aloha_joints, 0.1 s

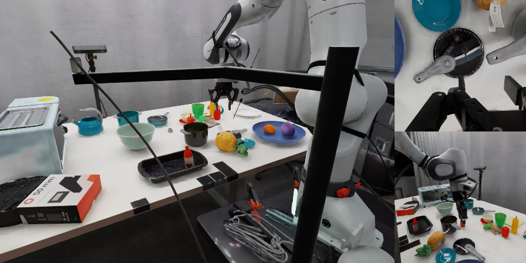R joints 2 16 -10 -117 4 134 11, 594 -71 144, 1 0 -100, 34 94 0, 58. Camera -338 570 485, 82 -44 -38, -48 -88 0
[0.039, 0.287, -0.166, -2.034, 0.071, 2.345, 0.194, 0.66]

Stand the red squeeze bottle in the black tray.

[0.072, 0.354, -0.146, -1.928, 0.071, 2.295, 0.251, 0.67]
